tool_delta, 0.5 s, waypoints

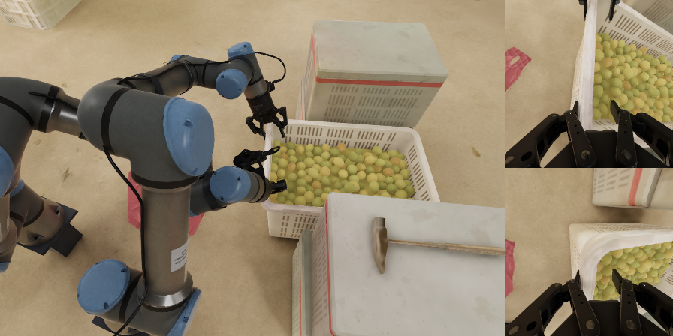R 78 793 688, 37 88 -30, 92 -39 0, 56. L 58 786 468, 35 83 44, 92 -39 0, 56. Camera 1073, 0 82 57, 100 0 0

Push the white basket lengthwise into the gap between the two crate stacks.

R501498499498500501501 L500498500499500499501
